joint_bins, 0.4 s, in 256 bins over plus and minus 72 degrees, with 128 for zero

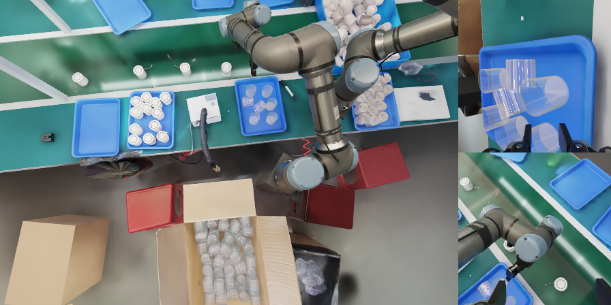R joints -73 -53 -112 -76 81 16, 375 -295 614, 49 -1 -87, -3 -100 -1, 87. L joints -125 -150 -63 -102 101 -79, 425 -170 102, -47 56 -68, 43 -53 -73, 30. Camera 197 432 1216, 9 -15 -98, -84 -54 0

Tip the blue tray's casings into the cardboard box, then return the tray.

128 128 128 128 128 128 254 127 122 138 122 128 127 89
